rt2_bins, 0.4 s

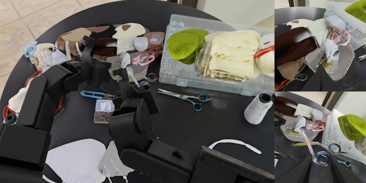R 518 -6 112, 86 -28 -43, -8 -90 43, 33. L 637 86 60, 55 -69 -47, -69 -69 21, 0. Camera 105 42 757, 53 -4 -85, -8 -100 0

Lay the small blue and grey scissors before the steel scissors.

0 104 103 123 143 141 136 181 121 131 138 158 132 88 217
